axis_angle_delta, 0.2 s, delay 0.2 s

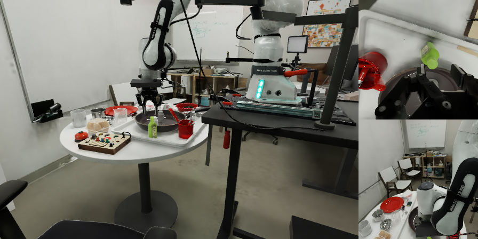R 502 147 148, 0 -1 -100, 95 31 0, 50. Camera -16 935 430, 39 -86 -33, -91 -42 0

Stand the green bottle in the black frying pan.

position: -0.5 -0.2 -1.3; rotation: 0.66 0.75 0.01 0.2; gripper: 5.0
